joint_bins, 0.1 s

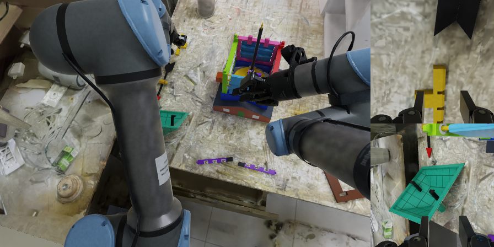R joints -64 -108 -130 -1 132 41, 451 13 265, 4 77 -64, -4 -64 -77, 30. L joints -74 -139 -92 -20 85 -166, 765 324 68, 34 1 -94, -2 100 1, 35. Camera 91 7 885, 36 21 -91, 23 -96 -13

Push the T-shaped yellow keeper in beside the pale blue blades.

128 128 128 128 128 128 85 128 126 129 129 128 128 104
